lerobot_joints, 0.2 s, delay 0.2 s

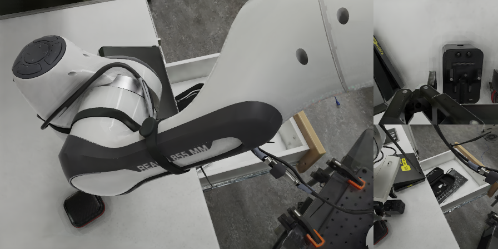R joints 15 31 16 -95 -10 124 1, 586 325 40, -3 -1 -100, -56 83 1, 71. Camera 313 380 632, 33 -36 -87, -73 -68 0
{"j1.pos": 15.5, "j2.pos": 31.4, "j3.pos": 15.9, "j4.pos": -95.0, "j5.pos": -9.7, "j6.pos": 123.9, "j7.pos": 0.8, "grip.pos": 86}

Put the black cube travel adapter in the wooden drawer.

{"j1.pos": 15.2, "j2.pos": 31.2, "j3.pos": 15.6, "j4.pos": -97.4, "j5.pos": -10.4, "j6.pos": 127.5, "j7.pos": 1.0, "grip.pos": 83}
